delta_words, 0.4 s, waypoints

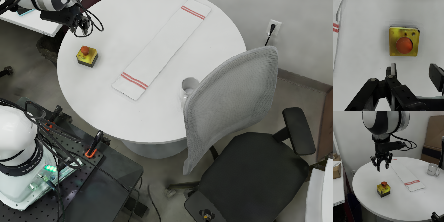R -366 908 825, 1 100 1, -95 0 31, 52. Camera 1098, 0 90 45, 100 0 0

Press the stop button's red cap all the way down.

R left 3 near 10 tipaway 0 open 36
